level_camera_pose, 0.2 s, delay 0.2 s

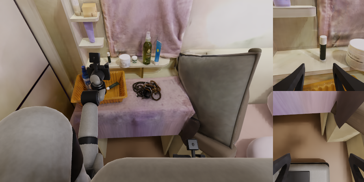R 225 665 219, 1 74 67, 100 0 -1, 89. L -171 407 587, 7 5 100, 100 0 -7, 43. Base. Camera 554, 0 72 70, 100 0 0
R556666305501574567600500499089 L457602397507505600600500493043 B500500500

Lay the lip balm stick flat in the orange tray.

L459602399508504600600500492043
